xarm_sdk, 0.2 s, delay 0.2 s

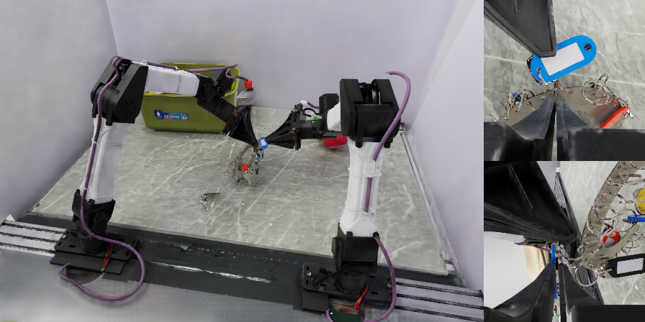R 358 -82 143, 5 98 -19, 13 -19 -97, 4. L 352 -35 136, -20 -89 -41, -98 22 0, 2. Camera -452 -143 705, 77 14 -62, 17 -98 0
right.set_servo_cartesian([358.4, -81.6, 143.3, -100.8, -8.0, -1.5])
right.set_gripper_position(36)
left.set_servo_cartesian([351.9, -35.3, 136.0, -180.0, -65.6, -102.6])
left.set_gripper_position(20)

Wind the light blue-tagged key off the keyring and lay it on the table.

right.set_servo_cartesian([351.6, -89.0, 138.3, -99.2, -4.1, -3.7])
right.set_gripper_position(0)
left.set_servo_cartesian([354.1, -28.4, 137.6, -182.3, -65.5, -99.9])
left.set_gripper_position(0)
